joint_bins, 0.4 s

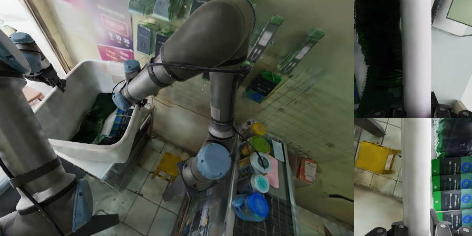R joints -55 -116 -117 -38 89 241, 505 -121 -22, -1 -1 -100, 44 90 -1, 25. L joints -79 -140 -73 -58 88 217, 764 306 -33, -2 -1 -100, 44 90 -2, 26. Camera -59 -40 663, 49 -36 -80, -37 -91 19

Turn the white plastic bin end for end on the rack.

128 128 128 128 128 128 0 128 128 128 128 128 128 0
